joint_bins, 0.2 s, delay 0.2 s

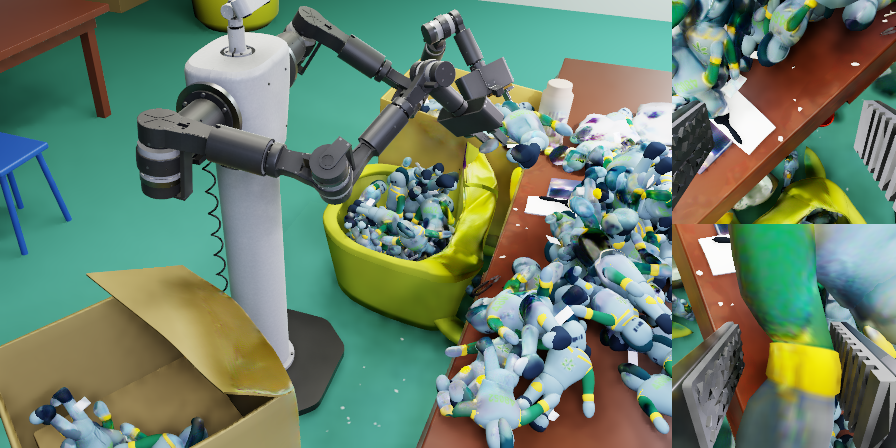R joints -7 92 38 -68 45 79 -17, 677 40 968, 63 38 -68, 78 -39 50, 38. L joints -149 -82 132 -103 -33 101 -8, 666 217 955, 58 -28 -77, -67 -71 -24, 66. Camera 824 -1538 1767, -28 78 -56, 94 34 0

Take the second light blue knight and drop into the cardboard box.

133 123 134 123 128 146 153 0 128 128 128 128 128 128 128 211
